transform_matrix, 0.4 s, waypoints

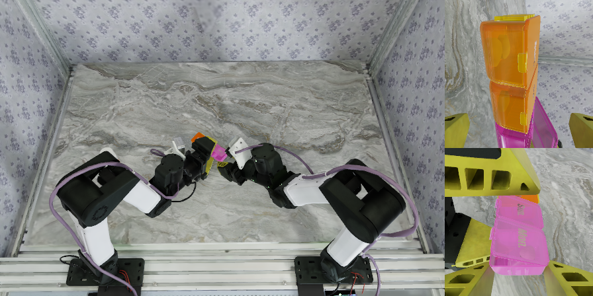R 301 -20 89, 57 70 -43, 78 -63 1, 38. L 325 21 95, 74 -63 -23, 18 -15 97, 75. Camera -164 -15 963, 50 0 -87, -1 -100 -1
right matrix: 0.266 0.780 0.567 0.301 0.338 -0.626 0.702 -0.020 0.903 0.005 -0.430 0.089; gripper: 0.038
left matrix: 0.652 0.175 0.738 0.325 0.758 -0.154 -0.634 0.021 0.003 0.972 -0.234 0.095; gripper: 0.075

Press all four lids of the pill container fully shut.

right matrix: 0.268 0.779 0.567 0.301 0.336 -0.627 0.702 -0.020 0.903 0.002 -0.430 0.089; gripper: 0.000
left matrix: 0.619 0.182 0.764 0.316 0.785 -0.151 -0.601 0.008 0.006 0.972 -0.236 0.093; gripper: 0.036
